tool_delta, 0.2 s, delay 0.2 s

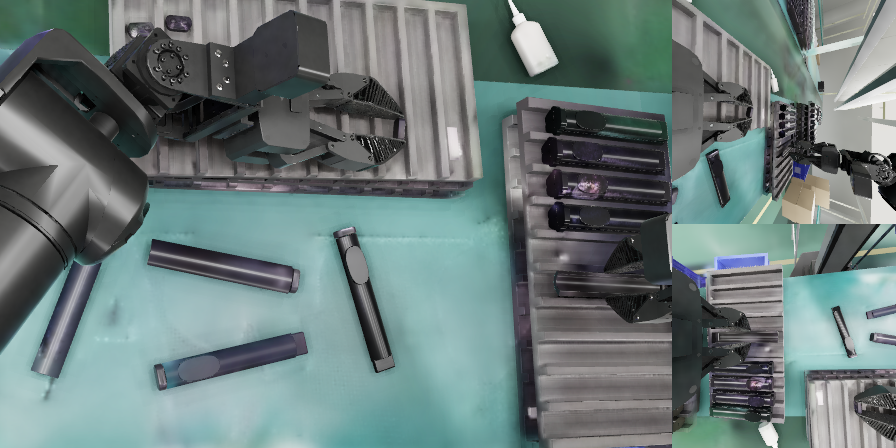R 532 665 96, -3 100 0, -1 0 100, 20. L 308 677 228, 95 31 6, 6 0 -100, 20. Camera 748, 34 92 19, 94 -35 0

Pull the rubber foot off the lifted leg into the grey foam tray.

R500500500500500500515 L501500501500500500515
